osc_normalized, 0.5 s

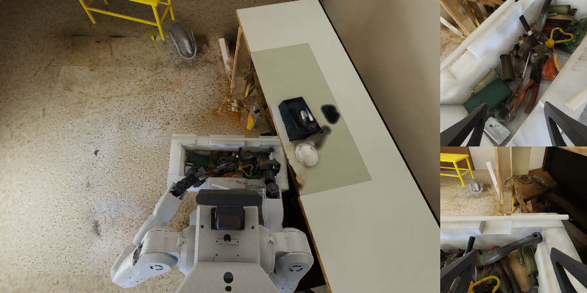R 439 -259 397, 92 -1 -38, -2 -100 0, 89. L 372 126 363, 56 -50 -66, -77 -61 -19, 68. Camera 78 27 1611, 35 -1 -94, 0 -100 1

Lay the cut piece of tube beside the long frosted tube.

[0.000, 0.000, 0.000, 0.000, 0.000, 0.000, -0.98, -0.166, -0.262, -0.092, 0.193, 0.152, -0.483, -0.32]
